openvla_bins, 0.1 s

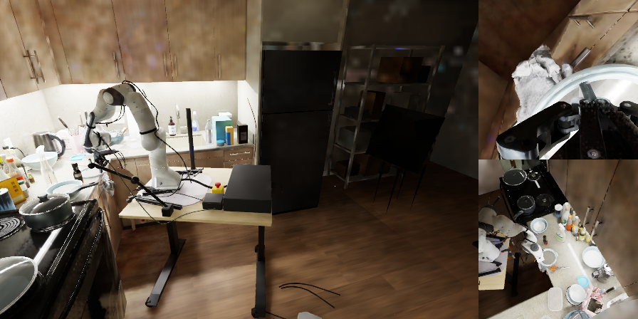R -1031 91 1761, -6 96 29, -50 22 -83, 0. Camera 792, 0 -92 -39

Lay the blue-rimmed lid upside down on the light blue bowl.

128 128 128 127 128 127 0
